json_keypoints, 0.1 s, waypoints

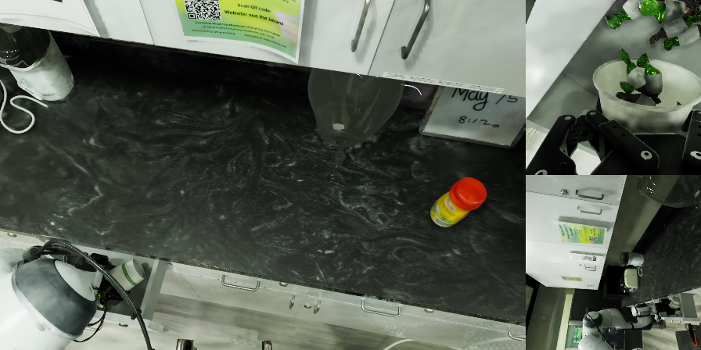R 376 293 -106, 9 -36 -93, 86 49 -10, 77. Camera 160 -94 1026, 44 0 -90, 1 -100 1
{"arm": {"points": [365.1, 335.5, 5.3, 334.3, 268.8, -101.2, 417.8, 316.6, -111.4]}}

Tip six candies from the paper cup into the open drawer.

{"arm": {"points": [364.8, 331.2, 5.0, 332.0, 268.4, -103.1, 414.6, 316.2, -113.3]}}
